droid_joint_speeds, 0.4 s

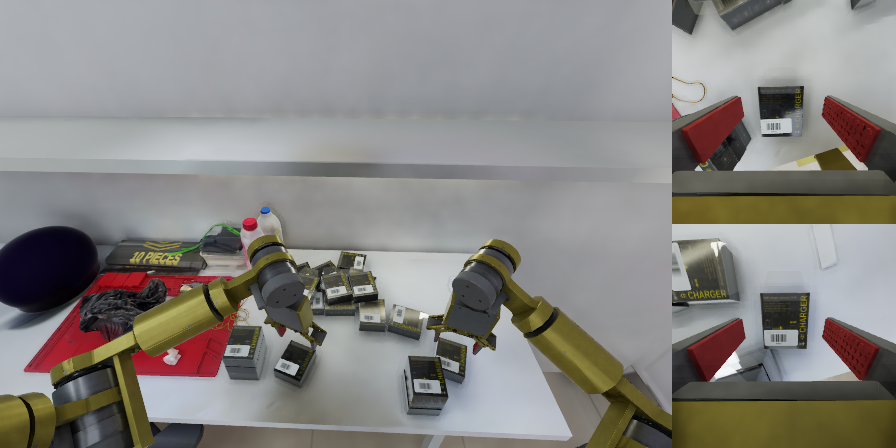R joints -65 90 -135 96 10 -110 -113, 487 -281 87, 14 -5 -99, -36 -93 0, 82. L joints -126 -102 151 -77 -20 97 -41, 492 99 94, 14 -6 -99, -39 -92 0, 81. Torso joints 375. Base. Camera 60 -3 805, 78 2 -63, 1 -100 -1

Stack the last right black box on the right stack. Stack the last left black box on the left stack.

[-0.06, -0.01, -0.02, -0.10, -0.04, 0.15, -0.01, 0.00, 0.12, -0.01, -0.01, 0.08, 0.13, -0.10, 0.06, 0.00, 0.000, 0.000, 0.000, 0.000]
